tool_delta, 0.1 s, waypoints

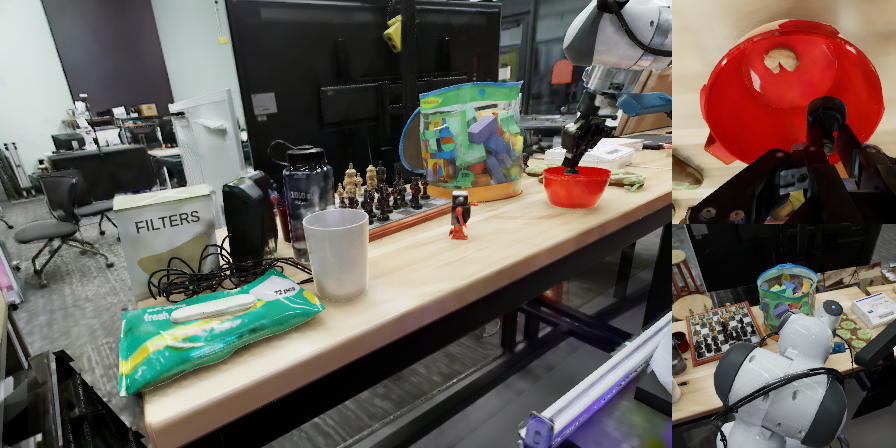R 545 169 832, -15 95 29, -90 -1 -43, 19. Camera 277, -3 31 95, 100 9 0

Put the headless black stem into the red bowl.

R503486515503498501481
